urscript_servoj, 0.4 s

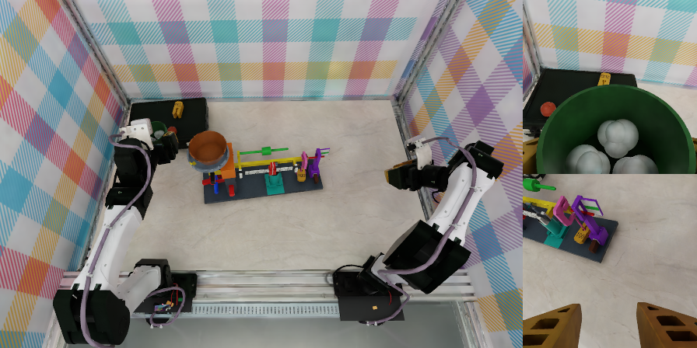R joints -41 77 74 -82 -50 -64, 256 -355 241, 54 54 -64, 51 -82 -25, 36. L joints -2 56 44 -5 -3 -8, 358 307 272, 95 4 -31, 7 -99 11, 75. Camera -163 1 960, 50 1 -87, -1 -100 -1
servoj([-0.7114, 1.3441, 1.2864, -1.4282, -0.8726, -1.1170]) # right
rq_move(157) # right
servoj([-0.0264, 0.9739, 0.7686, -0.0912, -0.0586, -0.1354]) # left
rq_move(48) # left

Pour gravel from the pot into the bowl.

servoj([-0.4467, 1.0577, 1.1112, -0.5018, -0.5749, -0.4486]) # left
rq_move(159) # left
